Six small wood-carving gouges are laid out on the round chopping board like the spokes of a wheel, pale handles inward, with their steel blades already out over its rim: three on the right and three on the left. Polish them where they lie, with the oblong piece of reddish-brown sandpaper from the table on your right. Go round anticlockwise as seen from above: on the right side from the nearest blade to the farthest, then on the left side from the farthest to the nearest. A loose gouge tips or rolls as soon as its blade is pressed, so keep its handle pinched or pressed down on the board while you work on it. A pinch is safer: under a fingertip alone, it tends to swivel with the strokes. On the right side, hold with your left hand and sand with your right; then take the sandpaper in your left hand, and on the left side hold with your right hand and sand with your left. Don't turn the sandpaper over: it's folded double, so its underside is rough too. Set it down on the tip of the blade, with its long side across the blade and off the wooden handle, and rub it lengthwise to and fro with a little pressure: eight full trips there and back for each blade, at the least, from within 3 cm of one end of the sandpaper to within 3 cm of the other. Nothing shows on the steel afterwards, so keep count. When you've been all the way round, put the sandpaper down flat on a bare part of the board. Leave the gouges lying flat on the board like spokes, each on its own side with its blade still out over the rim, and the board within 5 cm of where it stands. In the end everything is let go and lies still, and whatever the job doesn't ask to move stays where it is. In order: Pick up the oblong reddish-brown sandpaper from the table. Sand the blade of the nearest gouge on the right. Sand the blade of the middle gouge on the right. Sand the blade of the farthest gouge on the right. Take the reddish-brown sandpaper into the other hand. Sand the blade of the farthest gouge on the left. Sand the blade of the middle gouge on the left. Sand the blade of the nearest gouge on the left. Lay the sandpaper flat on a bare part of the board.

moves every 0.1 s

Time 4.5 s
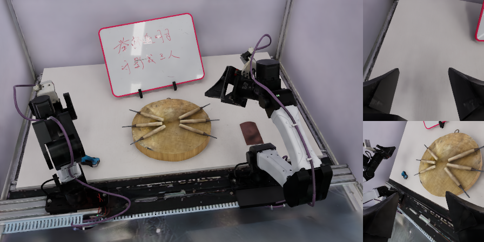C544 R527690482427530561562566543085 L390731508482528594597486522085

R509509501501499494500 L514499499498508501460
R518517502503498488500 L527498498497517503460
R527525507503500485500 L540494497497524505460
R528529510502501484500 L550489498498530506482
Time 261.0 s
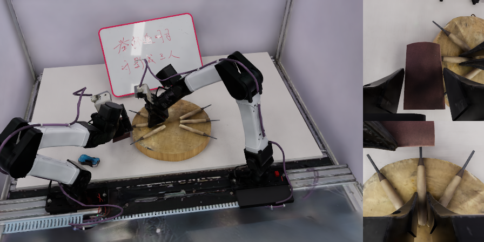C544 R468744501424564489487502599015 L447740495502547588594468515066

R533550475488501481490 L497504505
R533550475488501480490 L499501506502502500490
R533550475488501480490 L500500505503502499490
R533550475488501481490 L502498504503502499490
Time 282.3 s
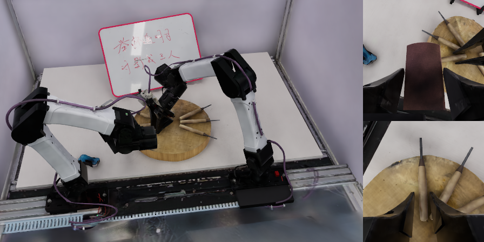C544 R475742490439563452440503580028 L455729474477546586584466541066

R498506501
R499504501
R499503501
R499502501
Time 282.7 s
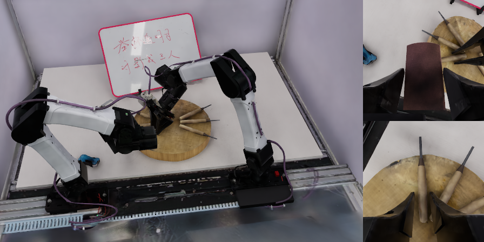C544 R475743490439563452440502580028 L455729474477546586584465541066

R499502500
hold
hold
hold
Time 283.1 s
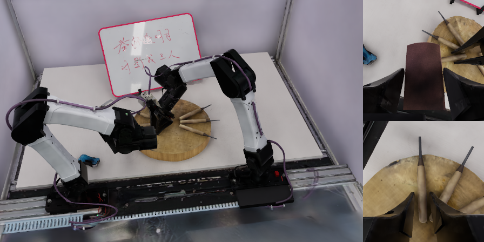C544 R475744490439563452440502580028 L455729474477546586584465541066

hold
hold
hold
R500501501501500500490
R500502501501500500490
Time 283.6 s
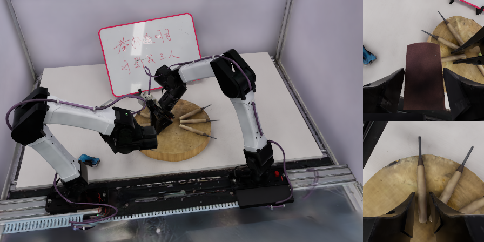C544 R475744490439563452440502580022 L455729474477547586584465541066

R502505500500500498492
R503506499500500497500
R504507499500500497500
R504505499500500497500
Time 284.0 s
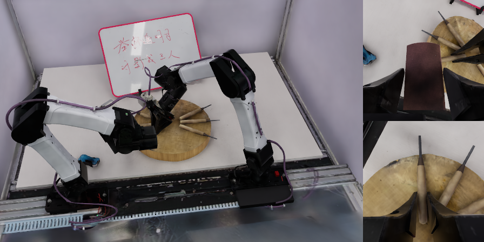C544 R475744490439563452440502580018 L455729474477547586584465541066

R504505500500500497500
R504505500500500497500
R504505500500500497500
R504505500500500497500
R504505499500500497500
R504505500500500497500
R504505500
R503505501
R505508499500500496500
R507512498500500494500
R511521496499500491500
R516529494499500487500
R519533493499500486482 L501510501498500500490
R520536491498500485482 L503517503497500500490
R522538490497500484486 L503521503496499501490
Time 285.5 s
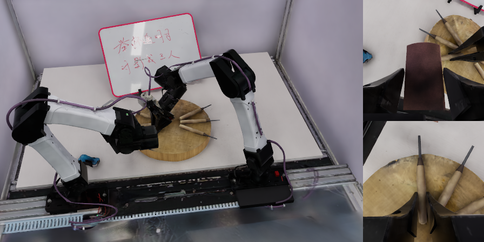C544 R475744490439563452440501580015 L457730474479547586584463541066

R522537490497500484486 L499525502495499502490
R522537490497500484486 L497525501495499503490
R522537490497500484490 L495522501495499503490
R522537490497500484490 L495520501495500503490
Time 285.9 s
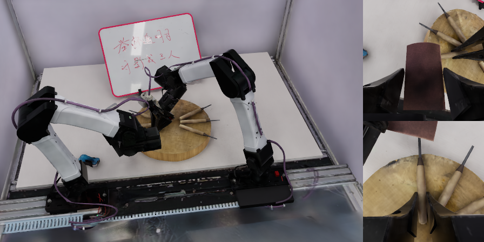C544 R475744490439563452440501580015 L459735475479549584583464542066

R522537490497500484490 L495517501496500503490
R522537490497500484490 L494516500496500503490
R522537490497500484490 L494517500496500503490
R522537490497500484490 L493518500496499503490
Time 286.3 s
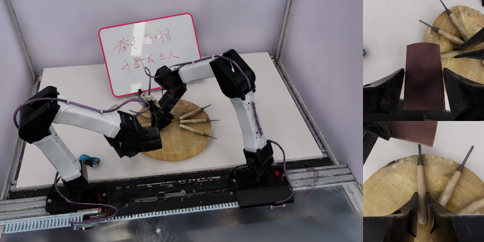C544 R475744490439563452440501580015 L459737475479550584584465542066

R522537490497500484490 L492516500496499503490
R522537490497500484490 L492513499496499503490
R522537490497500484490 L492510499497500503490
R522537490497500484490 L491509499497500503490
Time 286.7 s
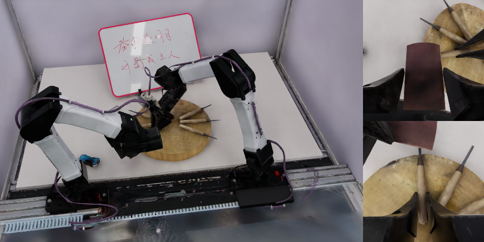C544 R475744490439563452440501580015 L459739476479551583584465543066

R522537490497500484490 L491509499497500503490
R522537490497500484490 L491508498497499503490
R522537490497500484490 L493506498498499503490
R522537490497500484490 L496503499
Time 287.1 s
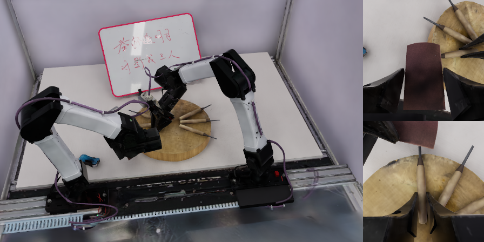C544 R475744490439563452440501580015 L458740475477552582584468544066

R522537490497500484490 L497502499
R522537490497500484490 L498502500
R522537490497500484490
R522537490497500484490
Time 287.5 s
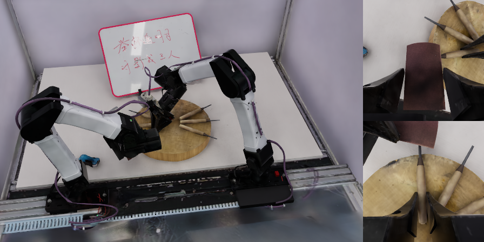C544 R475744490439563452440501580015 L457741475477553582584468544066

R522537490497500484490
R522537490497500484490
R522537490497500484490
R522537490497500484490
R522537490497500484490 L503501499500502498490
R522537490497500484490 L506504499499504497490
R522537490497500484490 L509506496498504496490
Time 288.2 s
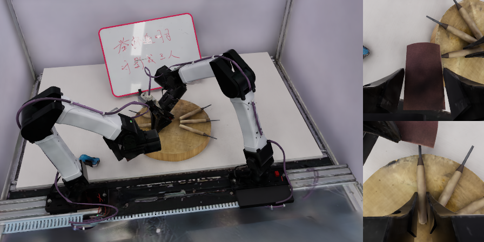C544 R475744490439563452440501580015 L457742475477553581585470544066

R522537490497500484490 L512506494497503495490
R522537490497500484490 L507501503502502498490
R522537490497500484490 L499499513508500502490
R522537490497500484490 L492496527515500504490
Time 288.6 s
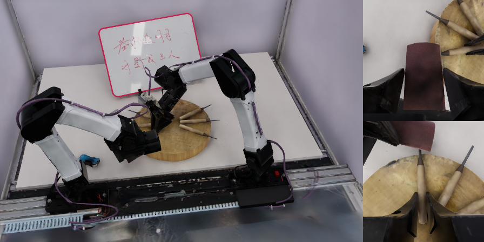C544 R475744490439563452440501580015 L457744475478554582585469543066

R522537490497500484490 L488492540522500506490
R522537490497500484490 L491487539522500505490
R522537490497500484490 L493479541524499505490
R522537490497500484490 L494473542526498506490
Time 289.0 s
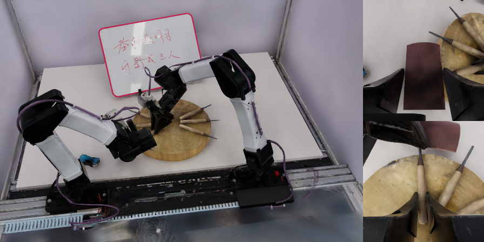C544 R475744490439563452440502580015 L451746485473539588587471540066

R522537490497500484490 L494474535523498505490
R522537490497500484490 L506485516511501499490
R522537490497500484490 L522496498498506494490
R522537490497500484490 L524500479489504491490
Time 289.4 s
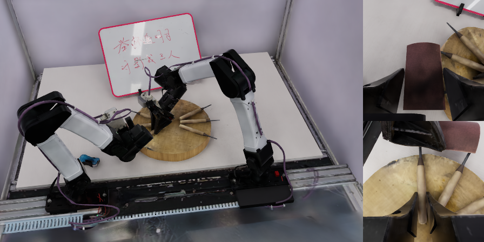C544 R475744490439563452440502580015 L449745489472532591588471537066

R522537490497500484490 L525502465482503490490
R522537490497500484490 L519503463482501491490
R522537490497500484490 L514501461481499491490
R522537490497500484490 L513498460480498490490
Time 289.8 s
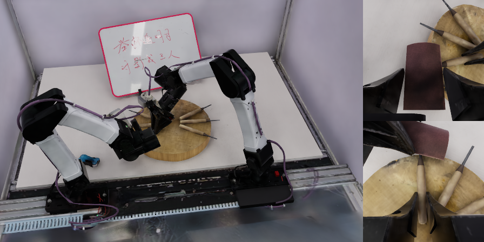C544 R475744490439563452440502580015 L457745480479547586587468539066

R522537490497500484490 L516493465483499489490
R522537490497500484490 L504493486494498496490
R522537490497500484490 L488497506506497504490
R522537490497500484490 L482496525515497507490
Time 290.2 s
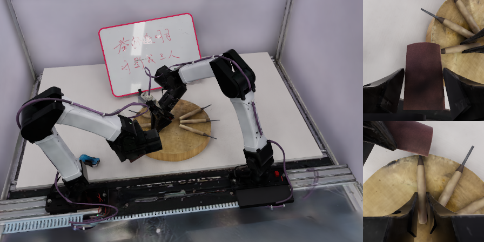C544 R475744490439563452439502580015 L459744475480554582585468542066

R522537490497500484490 L481493538522498508490
R522537490497500484490 L488488539522499505490
R522537490497500484490 L492479541525499505490
R522537490497500484490 L493474542526498506490
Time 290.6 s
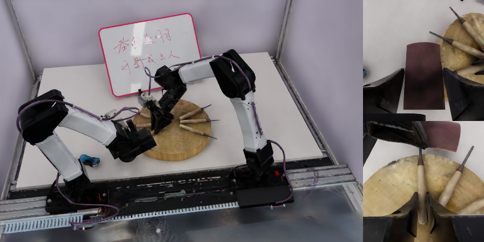C544 R475744490439563452439502580015 L451746485473539588587471539066

R522537490498500484490 L494474535523498505490
R522537490498500484490 L507485516510501499490
R522537490498500484490 L522496498497506494490
R522537490498500484490 L524501479488504491490
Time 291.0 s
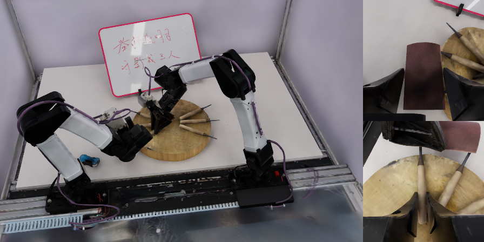C544 R475744490439563452440502580015 L450745489473532591588470537066

R522537490498500484490 L525504465482503490490
R522537490498500484490 L519504463482500491490
R522537490498500484490 L514501461481499491490
R522537490498500484490 L513497461481498490490
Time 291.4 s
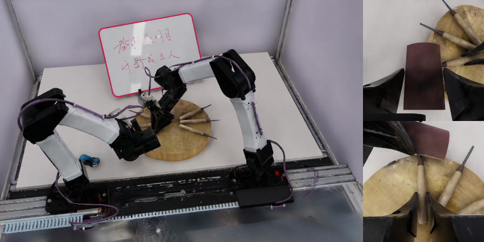C544 R475744490439563452440502580015 L457745480479547586587468539066

R522537490498500484490 L516493464483499489490
R522538490498500484490 L505493485494498496490
R522538490498500484490 L489496506505497504490
R522537490498500484490 L482496525514497507490
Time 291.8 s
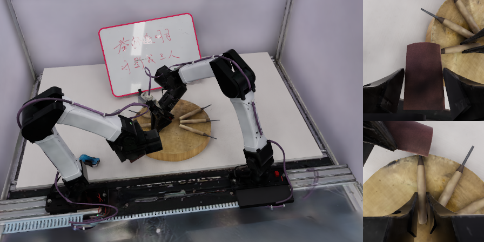C544 R475744490439563452439502580015 L459744476480554582585468542066

R522537490498500484490 L480493538521498508490
R522537490498500484490 L487489538522499505490
R522538490498500484490 L492480540525499505490
R522538490498500484490 L493474542527498506490
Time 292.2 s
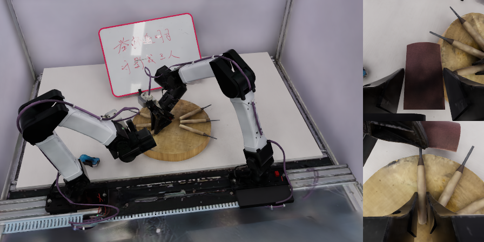C544 R475744490439563452440502580015 L451746485473539588587471539066

R522537490498500484490 L495475535523498505490
R522538490498500484490 L507486516510501499490
R522537490498500484490 L522497498497506494490
R522537490498500484490 L524502479488504492490
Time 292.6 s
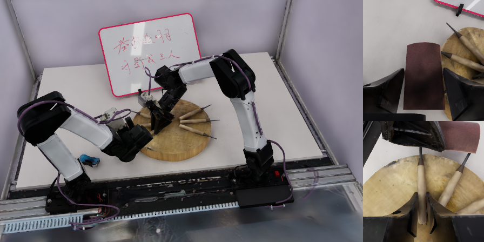C544 R475744490439563452440502580015 L450745489473531591588470537066

R522538490498500484490 L525504466482503490490
R522537490498500484490 L519504464482501491490
R522537490498500484490 L514501461481499491490
R522538490498500484490 L513497460480499490490
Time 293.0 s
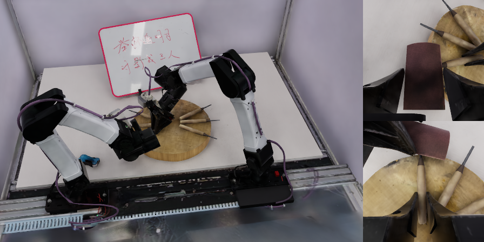C544 R475744490439563452440502580015 L457745480479547586586468539066

R522537490498500484490 L517493464482499489490
R522537490498500484490 L504494485494498496490
R522537490498500484490 L489497506505497504490
R522537490498500484490 L482496525515497507490
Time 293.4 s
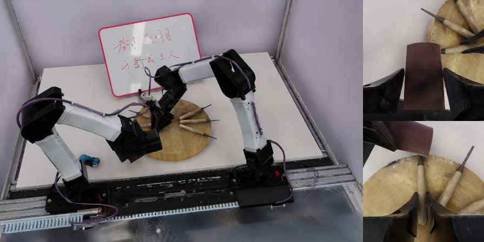C544 R475744490439563452440502580015 L459744476480554582585468542066

R522538490498500484490 L481493538522498508490
R522537490498500484490 L488488538522499506490
R522537490498500484490 L492480540524499505490
R522538490498500484490 L493475542526498506490
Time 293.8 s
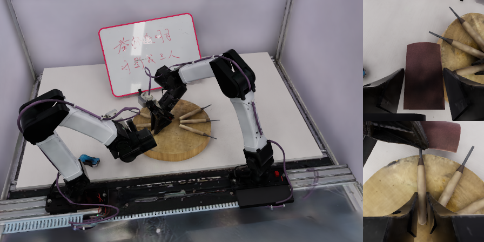C544 R475744490439563452440502580015 L451746485473539588587471539066

R522538490498500484490 L494476535523498505490
R522537490498500484490 L507486516510502499490
R522538490498500484490 L521497498497506494490
R522537490498500484490 L524502479488504491490
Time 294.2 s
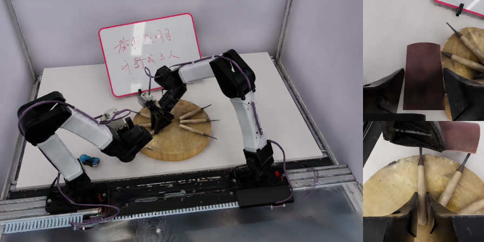C544 R475744490439563452440502580015 L449745490472531591588471537066

R522537490498500484490 L525504465482503490490
R522538490498500484490 L520504463482501491490
R522537490498500484490 L515501460480499491490
R522537490498500484490 L513497460480498490490
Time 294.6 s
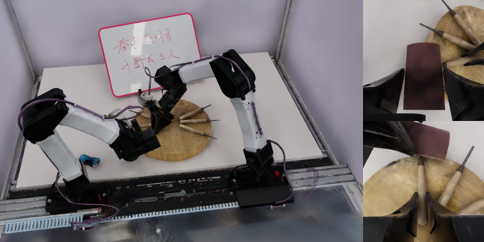C544 R475744490439563452440502580015 L458745480479547586586468539066

R522537490498500484490 L516494464482499489490
R522538490498500484490 L503495485494498496490
R522537490498500484490 L488497506505497504490
R522537490498500484490 L483496525514497506490
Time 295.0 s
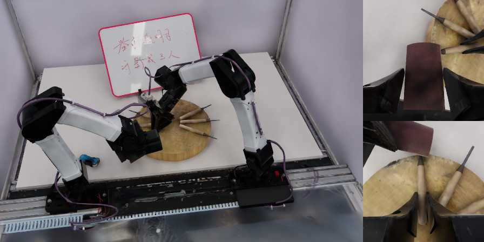C544 R475744490439563452440502580015 L459745476480554582585468542066

R522537490498500484490 L481493538521498508490
R522538490498500484490 L488489538521499506490
R522538490498500483490 L492480540524499506490
R522537491498500483490 L492475541526499506490
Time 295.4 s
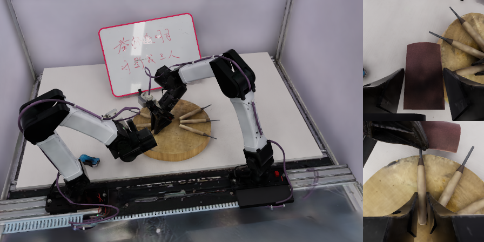C544 R475744490439563452440502580015 L451746485473539588587471540066

R522538490498500484490 L493476534523498505490
R522537491498500484490 L507486515510502499490
R522538491498500484490 L522497498497506494490
R522538491498500484490 L525502480488504491490
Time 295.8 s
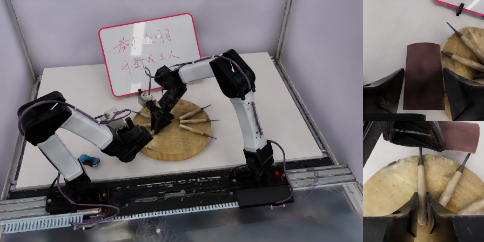C544 R475744490439562452440502580015 L449745489472531591588471537066

R522537491498500484490 L525504466482503490490
R522538491498500484490 L520504463482501491490
R522537490498500484490 L514501460481499491490
R522537490498500484490 L512498462481498490490
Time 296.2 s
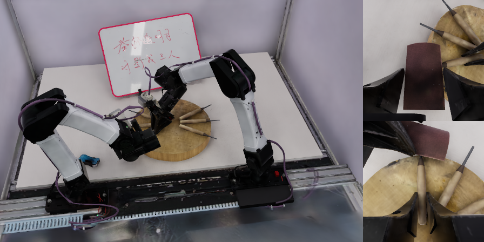C544 R475744490439562452440502580015 L457745480479547586587468539066

R522538491498500484490 L516494464482499489490
R522537491498500484490 L513485476494500495490
R522538490498500483490 L508478486506501502490
R522537490498500483490 L500482494507501503490
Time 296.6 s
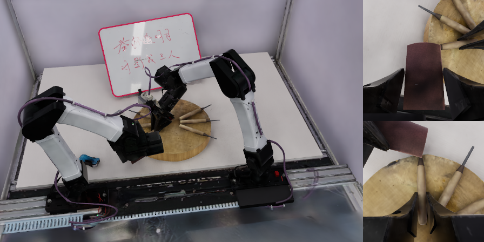C544 R475744490439562452440502580015 L462743473482554582586467540066

R522537491498500483490 L493488501506499504490
R522537491498500483490 L489490506504498501490
R522537491498500484490 L491491506503498500490
R522537491498500484490 L490492507
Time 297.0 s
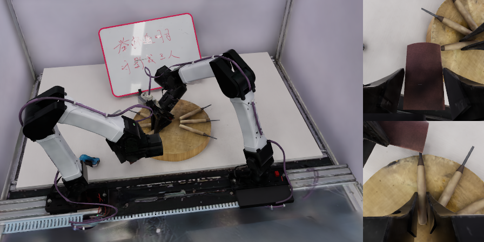C544 R475744490439562452440502580015 L460742473480553582585468541066

R522537491498500483490 L491494506501499500490
R522537491498500483490 L492496505
R522537491498500484490 L495496505500501499490
R522537491498500484490 L499497503
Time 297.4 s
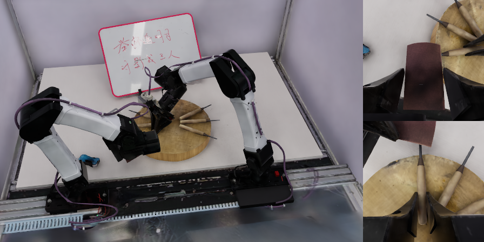C544 R475744490439562452440502580015 L456742474478553582585470543066

R522537490498500483490 L501497502
R522538490498500483490 L503497501
R522537491498500484490 L503498501
R522537491498500484490 L503498500
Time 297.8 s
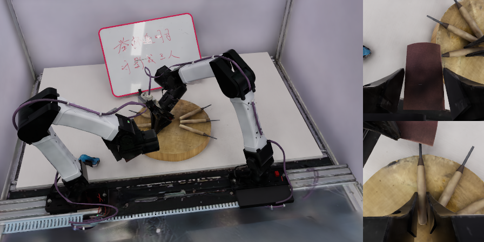C544 R475744490439562452440502580015 L456742474478553582585470542066

R522537490498500483490 L503497500
R522537490498500483490 L503497500
R522538490498500483490 L502498500
R522538491498500483490
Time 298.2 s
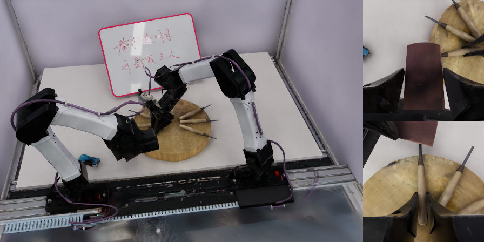C544 R475744490439562452440502580015 L457741475479553582585469542066

R522538491498500483490
R522537491498500483490
R522537490498500484490
R522537491498500484490 L507502503499497498490
R522537491498500483490 L514503506499495495490
R522538491498500483490 L512507503499496496490
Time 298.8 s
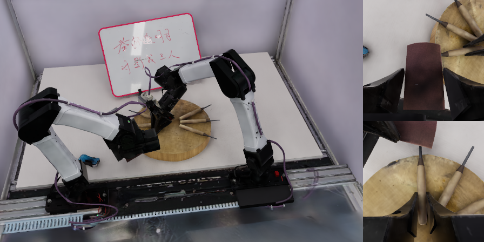C544 R475744490439562452440502580015 L457742475478554581585470543066

R522537490498500483490 L509509500499497497490
R522537491498500484490 L507506497499498496490
R522537491498500484490 L506504496498499497490
R522538491498500483490 L504501499499499498490
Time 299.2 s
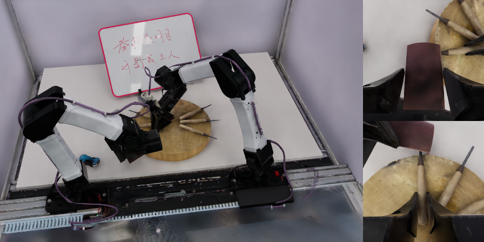C544 R475744490439562452440502580015 L458744475478556580584469545066

R522538490498500483490 L503498501501499500490
R522537490498500483490 L498498515509499502490
R522537490498500483490 L494499528516499505490
R522537491498500484490 L488495541522499508490
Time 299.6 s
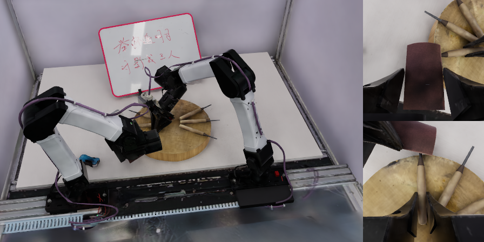C544 R475744490439562452440502580015 L457745477477552582584468544066

R522537491498500484490 L483490549525498510490
R522537490498500483490 L489485542523499508490
R522538491498500483490 L493483536520499506490
R522538491498500483490 L495483532518499505490
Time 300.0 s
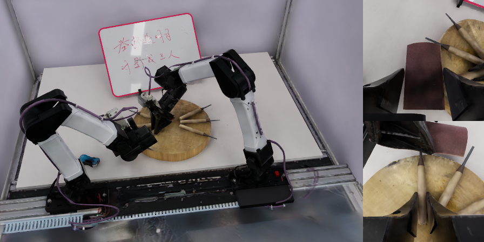C544 R475744490439562452440502580015 L452745488473535589587469539066

R522537491498500483490 L500494513507500501490
R522537491498500484490 L506505493496501497490
R522537491499500484490 L509506488493501496490
R522538491498500483490 L511507475487500494490
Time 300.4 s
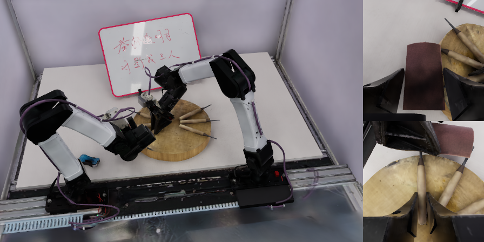C544 R475744490439562452440502580015 L451745489473535590587469539066

R522538491498500483490 L512509464482498493490
R522538491498500483490 L511509464482498493490
R522537491498500484490 L511504462481497493490
R522538491498500483490 L511501462480496492490
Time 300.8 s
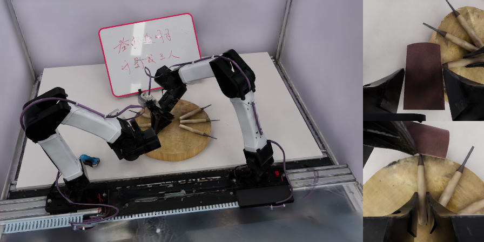C544 R475744490439562452440502580015 L457745480477548584585467542066

R522537491498500483490 L514499464481498492490
R522537491498500483490 L508496479490498496490
R522537491498500483490 L499496495499498500490
R522537491498500483490 L493498514508498504490
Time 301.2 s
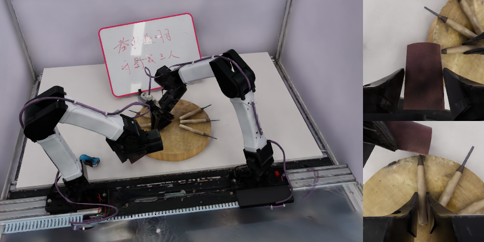C544 R475744490439562452440502580015 L460744475479556580583467545066

R522537491498500483490 L490498528516499507490
R522537491498500483490 L484495541522499509490
R522537491498500483490 L481490548526499511490
R522538491498500483490 L489485542523499508490
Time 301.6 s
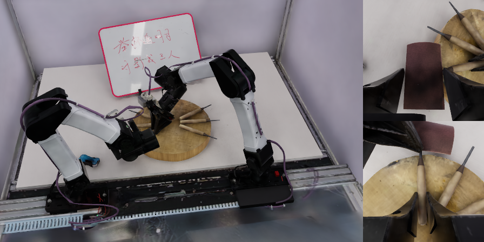C544 R475744490439562452440502580015 L453746484473542587586469541066

R522538491499500483490 L494482536520499506490
R522538491499500483490 L495483532518499505490
R522537491499500484490 L500495512507500501490
R522538491499500483490 L506506493495501498490
